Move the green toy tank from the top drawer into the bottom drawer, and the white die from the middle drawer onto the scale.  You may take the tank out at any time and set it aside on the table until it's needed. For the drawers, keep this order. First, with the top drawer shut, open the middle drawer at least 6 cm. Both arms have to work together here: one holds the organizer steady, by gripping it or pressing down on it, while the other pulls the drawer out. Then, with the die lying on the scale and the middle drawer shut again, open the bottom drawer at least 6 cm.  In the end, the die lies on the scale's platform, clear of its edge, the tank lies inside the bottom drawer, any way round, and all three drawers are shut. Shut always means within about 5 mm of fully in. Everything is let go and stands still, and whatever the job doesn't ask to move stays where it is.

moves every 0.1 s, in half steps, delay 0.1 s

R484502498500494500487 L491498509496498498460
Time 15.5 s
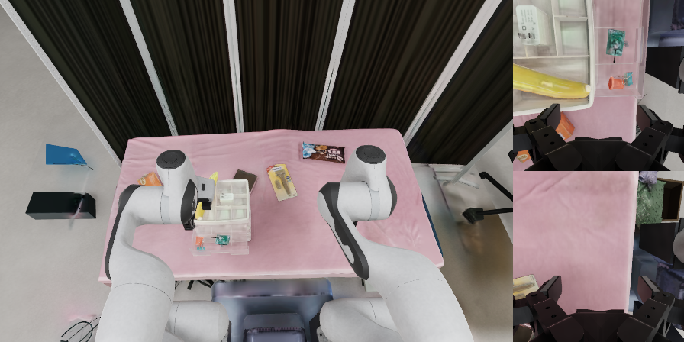C558 R565738357502600498503498400085e568654240 L441738357497600501499501400085e444654238

R468506494500486500487 L480498518493498495460
R441510491502474500491 L471498527489496493460
R417516486502466500500 L464498532485498490460
R413518484502466500500 L466500530485498492460
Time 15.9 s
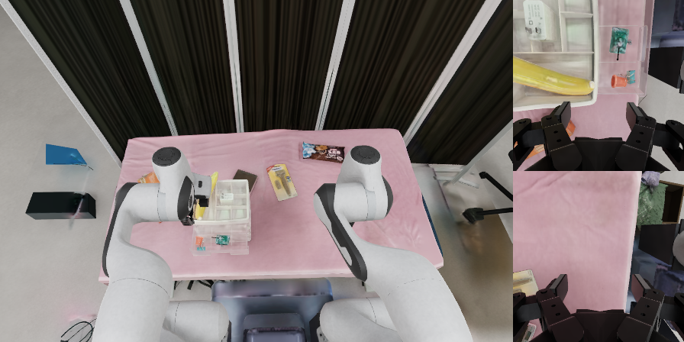C558 R561738357503600499509498400072e569654240 L438737359499600500500500400058e443653240

R410524481502464500500 L470502533483498490460
R408526481504462500500 L476502535481498490460
R417526482504464502500 L480502534481498490466
R414528482502462502500 L488504535481500490475
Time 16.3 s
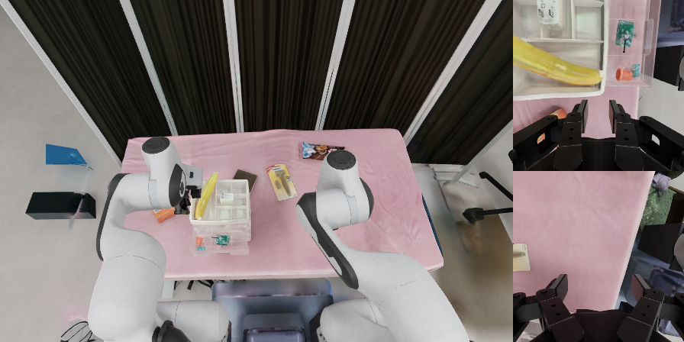C558 R546740355504600500529499404072e572654240 L433737364502600494502494400016e442649250

R412530482502460502500 L494506538483500492484
R415528484502464502500 L498506534483502494494
R411530486500462502500 L502506534483502494500
R409532485500460502500 L504508535483502492500
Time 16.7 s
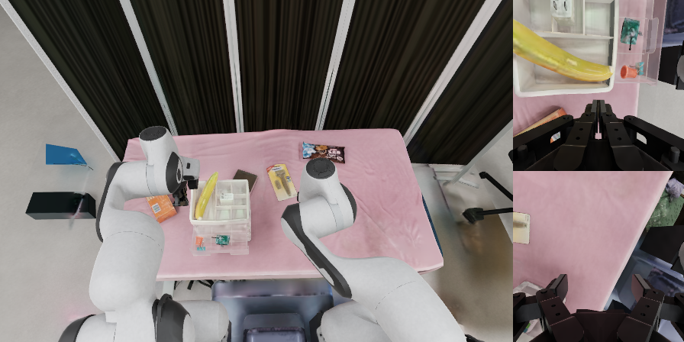C558 R534741352504600503546501411072e574654241 L431738369504599488503488401002e441647260

R415532488500464502500 L506508533485500492500
R411532488498462500500 L506508531485500494499
R405530487498462500500 L507506527487500494499
R411528490498464502500 L509504523489502495499
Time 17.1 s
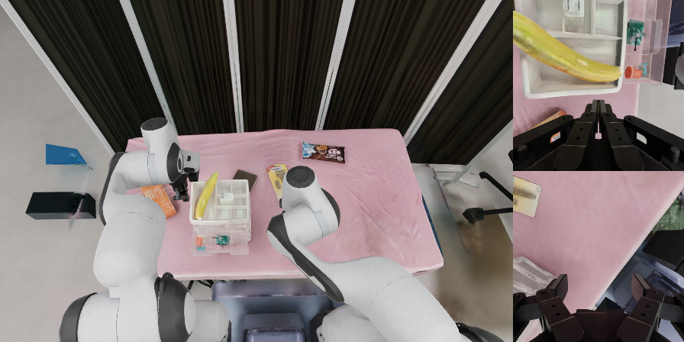C558 R522745350505600505562501422072e575652244 L431739374505598483503483401002e441646268

R404526491498462502500 L510502515491502495499
R400524492498460502500 L509502507493502495499
R406522493498464502500 L510500501493502495499
R402524491496462500500 L510500499495502495499
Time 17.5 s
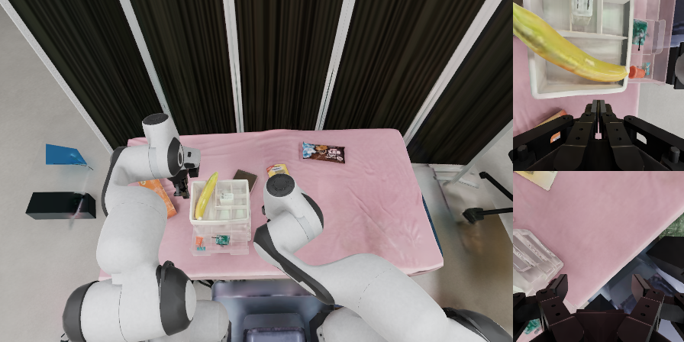C558 R511747348504600507574502433072e574650249 L431739376505598481503481402002e441646272

R398526490496462500500 L510498497495502495499
R404524491496464500500 L510500497495502495499
R400526492496462500500 L510500499
R400526492498460500500 L506502501
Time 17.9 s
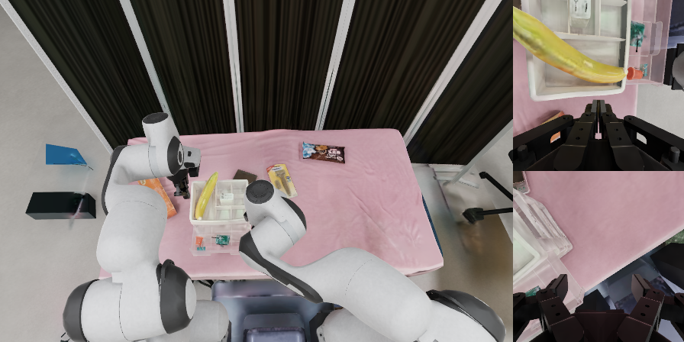C558 R496749346503600508586501449072e570648256 L432739375506598479502479402002e441646273

R406526495498464500500 L504502500
R404528495498462498500
R402528495498460498500
R410528496498462498500
